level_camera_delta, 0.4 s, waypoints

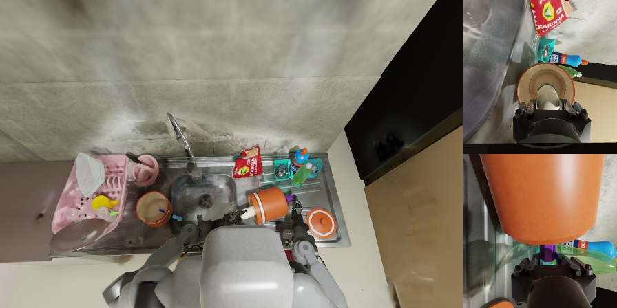R 347 1183 366, 9 42 90, -4 -91 42, 33. L 81 1166 278, 92 9 38, 1 -98 21, 48. Camera 1378, 1 88 47, 100 -1 0

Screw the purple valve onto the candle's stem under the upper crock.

R488495496504502491487 L554510530502510492489
